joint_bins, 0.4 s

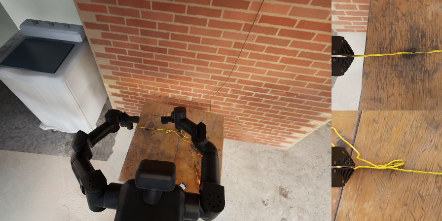R joints -85 -7 119 -47 -27 31 62, 587 -117 19, 2 -11 -99, 99 13 0, 2. L joints -66 45 -79 -74 -4 22 -58, 577 264 19, 25 -11 -96, -97 5 -25, 2. Camera -118 -45 1323, 56 3 -83, 9 -100 2

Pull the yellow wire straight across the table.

133 112 113 124 146 130 134 0 128 128 128 128 128 128 128 0
